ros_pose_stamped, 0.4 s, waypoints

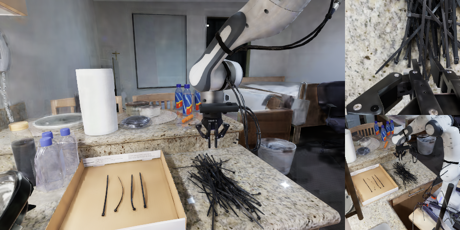R 572 -30 92, -9 2 -100, 46 89 -2, 22. Camera 9 422 394, 87 -43 -24, -45 -90 -2
pose: {position: {x: 0.5718, y: -0.0303, z: 0.0918}, orientation: {x: -0.236, y: -0.971, z: 0.001, w: 0.045}}
gripper: {position: 0.0216}

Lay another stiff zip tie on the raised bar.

pose: {position: {x: 0.5609, y: -0.0250, z: 0.0947}, orientation: {x: -0.249, y: -0.968, z: -0.010, w: 0.044}}
gripper: {position: 0.0215}
